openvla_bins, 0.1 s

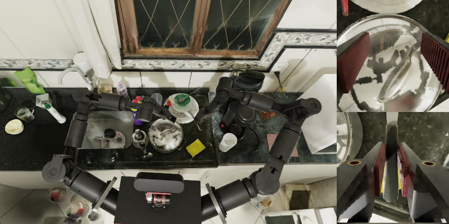R 181 63 1212, -16 36 92, 93 -27 27, 14. L 5 48 1221, 26 28 92, 88 32 -35, 57. Camera 1432, 2 -48 -88

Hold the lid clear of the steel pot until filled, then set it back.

128 128 128 128 128 128 28 123 137 120 134 136 151 174
